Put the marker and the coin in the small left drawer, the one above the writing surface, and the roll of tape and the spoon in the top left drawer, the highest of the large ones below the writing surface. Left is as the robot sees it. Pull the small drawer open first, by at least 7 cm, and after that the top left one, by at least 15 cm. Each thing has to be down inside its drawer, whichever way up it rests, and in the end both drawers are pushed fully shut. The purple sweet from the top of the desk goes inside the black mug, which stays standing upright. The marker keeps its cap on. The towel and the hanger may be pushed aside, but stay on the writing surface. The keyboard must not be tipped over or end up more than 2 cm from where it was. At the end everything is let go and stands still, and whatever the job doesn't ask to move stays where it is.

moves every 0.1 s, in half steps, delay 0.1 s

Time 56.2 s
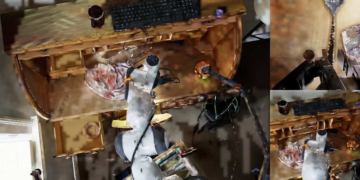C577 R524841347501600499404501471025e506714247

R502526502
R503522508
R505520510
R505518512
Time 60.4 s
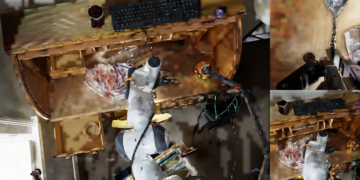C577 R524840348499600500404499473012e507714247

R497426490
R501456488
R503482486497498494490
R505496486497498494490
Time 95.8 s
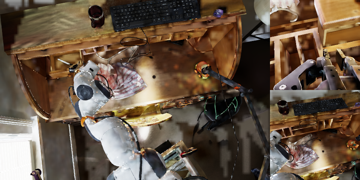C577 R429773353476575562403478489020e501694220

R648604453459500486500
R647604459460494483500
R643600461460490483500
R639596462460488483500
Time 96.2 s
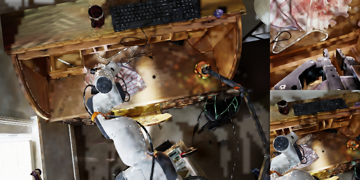C577 R457787349485587548402482502020e509690219

R636596466461486485500
R634594472463486487500
R633598484465488487500
R632604496465488487500
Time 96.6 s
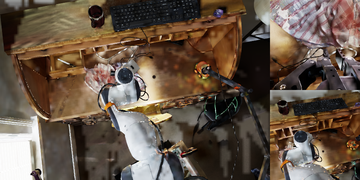C577 R487801345491596528401489507020e515691222

R631612510467488489507
R631614527469488489507
R630616545471488491511
R629620555473488490506
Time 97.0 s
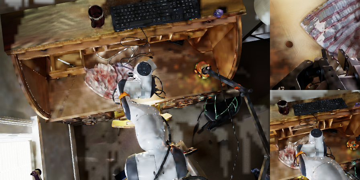C577 R509813343496599515401494509028e518694229

R616616562475488492510
R604612563477486494505
R569592558482486496506
R543576550486486499500
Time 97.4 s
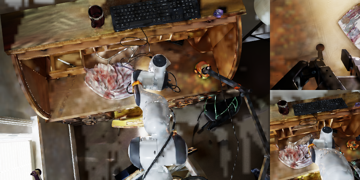C577 R532826348500600505400499510039e520703241

R509552539490488501500
R489536529492488501500
R478526520494488503500
R475522516494488503500
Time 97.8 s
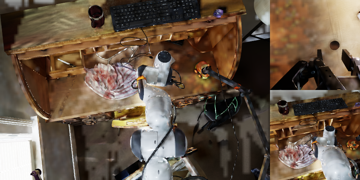C577 R538831352501600502400501509041e522709247

R477522512494488503500
R477524512494488503500
R479522512496490502500
R487516513498492502500
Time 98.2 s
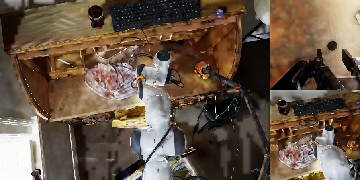C577 R536833352501600500400500506041e522710248

R495508508
R503500506
R504494502
R502494498
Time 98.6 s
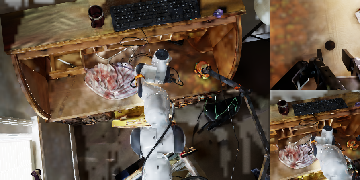C577 R535835354500600500400500503041e522713250

R498496496
R495498494
R495498494
R497498494
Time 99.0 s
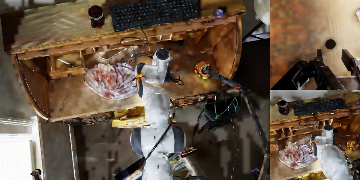C577 R535835354500600500400500503041e522713250

R499496494
R499496494
R499496494
R499496494
R499496494
R499498494
R499498494
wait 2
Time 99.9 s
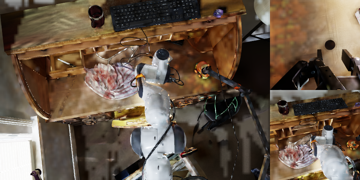C577 R535834353499600499400499503041e522712249

hold
hold
hold
R502502504
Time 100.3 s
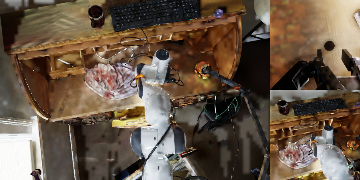C577 R534834353499600499400499503041e522712249

R502500504
R502500504
R500518504
R496536502
R496550502
R494560505
R495558508
R495554510
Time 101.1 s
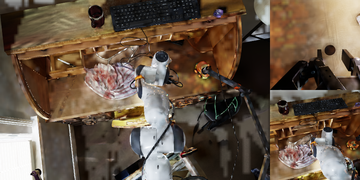C577 R534840352500600499400500503041e521713250

R497542512
R497532514
R497524514
R497520514
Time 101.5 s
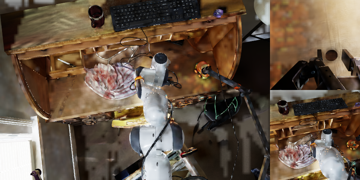C577 R534843351500600499400500504041e521715252

R497520514
R497522514
R497524514
R497524514
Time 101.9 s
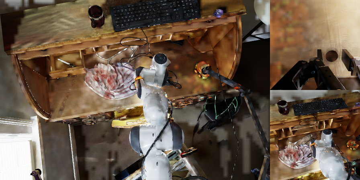C577 R534844351500600499400500504041e521716252

R497522514
R497520514
R497516516
R497516516
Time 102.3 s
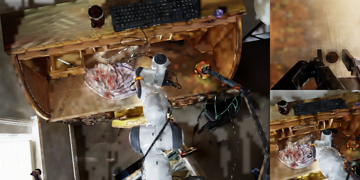C577 R534845351500600499400500504041e521717252

R499514514
R501510514
R503504512
R503504506
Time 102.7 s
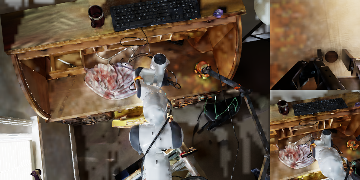C577 R533847353500600500400500504041e521718253

R502504502
R500504498
R500504496
R499504494
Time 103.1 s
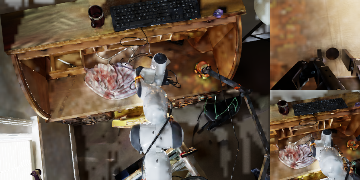C577 R534847354500600500400500504041e521718254

R499504494
R499504494498500500460
R499504494498500500460
R497504494498500500463
R495506492498500500474
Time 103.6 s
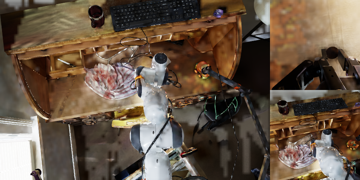C577 R534846354500600501400500504024e521718254

R493506491498498500479
R493506491498498500479
R493506491498498500479
R493506491
R493506491
R493506491
R493506491
R493506491
R493506491
R493506491
R493506491
R493506491
R493506491
R493506491
R493506491
R493486491
R491464491
R479428488
R466392483
R429364470504496500490
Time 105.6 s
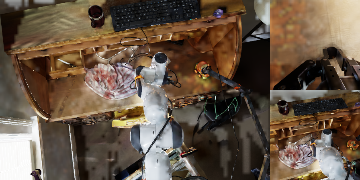C577 R532843354499600500400499503022e520716252

R402350456508496499490
R376352439510496499490
R365360426510496499490
R363368424512496499490
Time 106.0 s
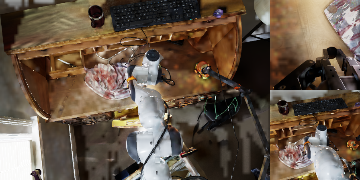C577 R513825353496600506400496499022e517706243

R365376428516496499490
R364382440520496500490
R363386448522496500490
R360392458524494502490
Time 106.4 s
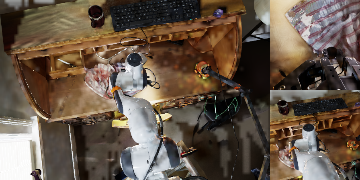C577 R489808348494599514400495495022e512697232

R356396466524492502490
R355400477526492504490
R354404485526492504490
R353404491528492504490
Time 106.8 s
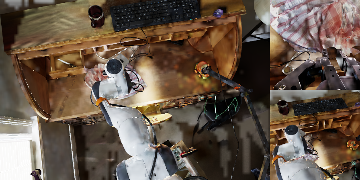C577 R466797346490597523401493489022e509694225

R351402497528492504490
R348402503531492505490
R346400508531492505490
R350406511529492506490
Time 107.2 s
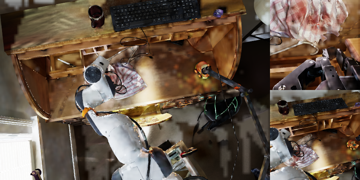C577 R438783345484592537402491481022e504693222

R351412517528492504490
R368438530524496504490
R383460542520498502490
R405494557516500501490
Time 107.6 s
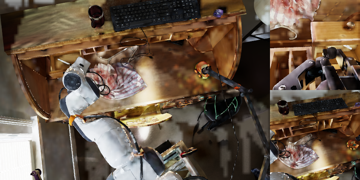C577 R419773345480587544404490476022e498696222

R418514569514500499490
R428532577512502499490
R433540578510502499490
R444540573508502499490
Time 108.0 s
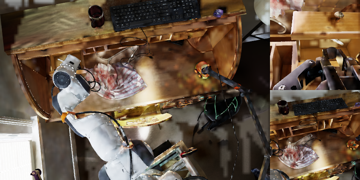C577 R407778352479586547404491474022e490704228

R456536566506504501490
R469532557504504502490
R478528548
R482526542
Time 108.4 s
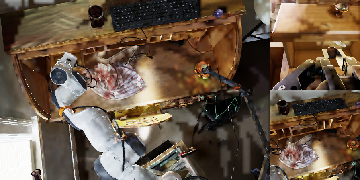C577 R401789360480585548404492474022e484715235

R485526537
R485526535
R485526535
R485522533
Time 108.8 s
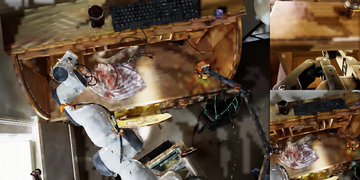C577 R400795364481585548403492475022e482721239

R485518533
R486504525
R488490519506498503490
R489484509
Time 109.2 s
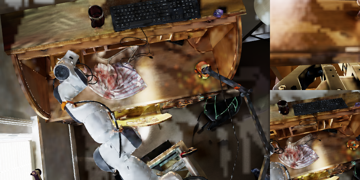C577 R400801368481585548403492476022e481727242

R488480505
R490480503
R492480503
R494482503
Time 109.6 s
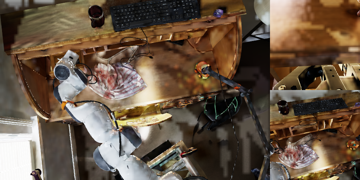C577 R399801368480585549403491476022e481728242

R496486502
R500492500
R500494498
R502498498
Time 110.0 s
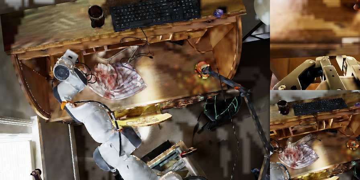C577 R398799369479584550404491475022e481728242

hold
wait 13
R502502498498502498514
R502502498498502498510
R502502498498502500510
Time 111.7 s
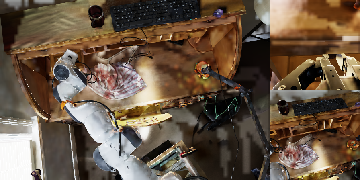C577 R398799369479584550404491474030e481728242

hold
hold
hold
hold
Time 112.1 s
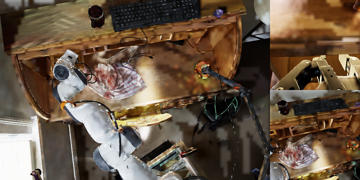C577 R398799369479584550404491475032e481728242

hold
hold
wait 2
R501482492
R502464482
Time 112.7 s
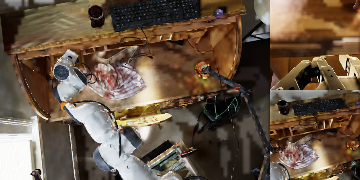C577 R399799369479584550404491475032e481727242

R505438467
R510420455
R517412442
R522414434502500500500
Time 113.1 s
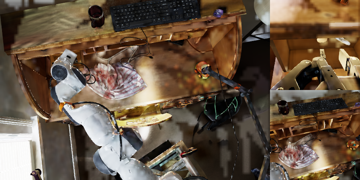C577 R398788365478584550404490475032e483720237

R542434410511502507500
R558452388517502515500
R568484380522502518500
R573514373520502518500
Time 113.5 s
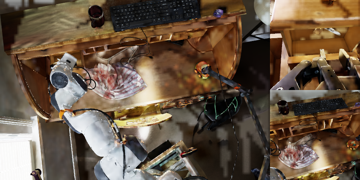C577 R402776356474578557404485476032e487706228

R567564392513500511483
R549592417509498509483
R526602452507496505474
R510600477506496503485
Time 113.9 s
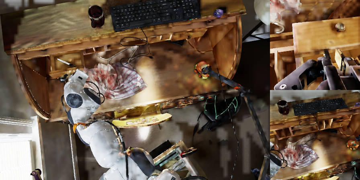C577 R411785344472574561404482478016e491698220

R494572505506496501486
R484548523506494501494
R475524538508494501500
R470508549508494501500
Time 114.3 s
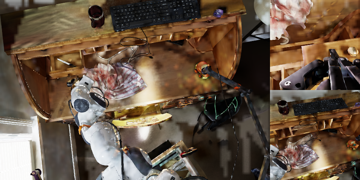C577 R415797341472575560404481479001e489700221

R465500559508494501500
R461498564508492501500
R459502582508492499500
R459504600506492497500
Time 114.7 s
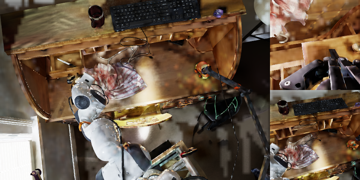C577 R414797346471574561404480479001e489703225

R456506616506494497500
R453506629506494499500
R454506620506494499500
R455506608506494499500
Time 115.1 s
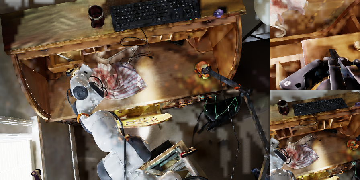C577 R412797358472574561404481479001e489708232

R459506586506494499500
R464506565506494501500
R466506551506494501500
R470506543504494502500
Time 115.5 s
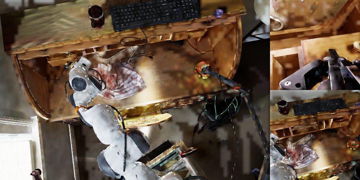C577 R410797368472574561404481479001e488715238

R473506540504494500500
R475504540504494500500
R475504540504494500500
R475504540504494500500
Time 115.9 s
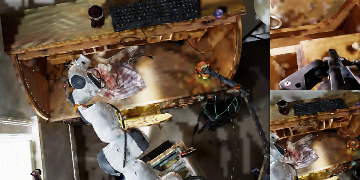C577 R409797370472574561404481479001e487717240

R477504536504494502500
R479504530504494502500
R480504526504494502500
R480504524504494500500
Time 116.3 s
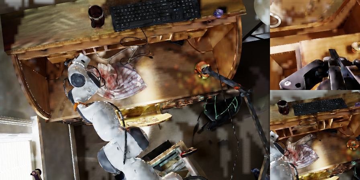C577 R409797372472574561404481479001e487719241

R482504522504494500500
R482504522504494500500
R484502522504496502500
R488496519
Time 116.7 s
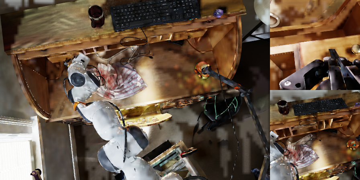C577 R408799372471574561404482477001e487720242

R491490513
R495486514
R497486514
R497486514
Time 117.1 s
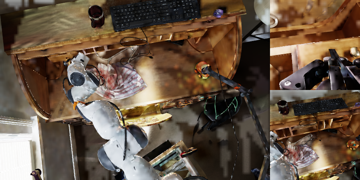C577 R407800373471574560405481476001e487721243

R499480494
R504476474
R515458424
R527442375
R551416351496504498500
R574396341490508495500
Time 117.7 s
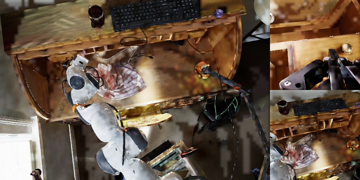C577 R405795369469571563405481474001e487717239

R602364364483510491500
R623346389479514488500
R637338410477516486500
R638340422478514484500
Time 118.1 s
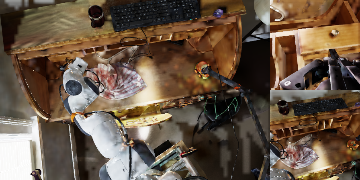C577 R415770357475576560403484480001e495699225

R643354435480514484500
R646366449483514485500
R656382470487514489500
R663392486491514491500
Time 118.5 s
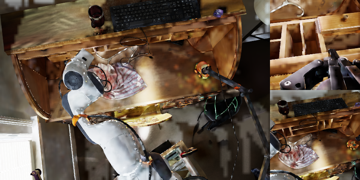C577 R431748353483581557402488486001e505690216

R673412501495516492500
R678426510499516494500
R680440516502516496500
R682450520504518496500
